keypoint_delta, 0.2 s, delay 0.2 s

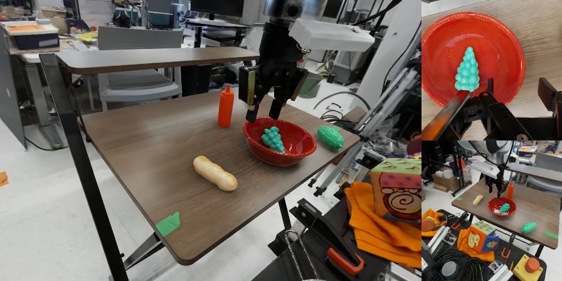R 128 188 415, 0 100 0, -88 0 -47, 56. Camera 291, 7 53 85, 99 -13 0

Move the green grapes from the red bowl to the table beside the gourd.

R533497531509500491492500507
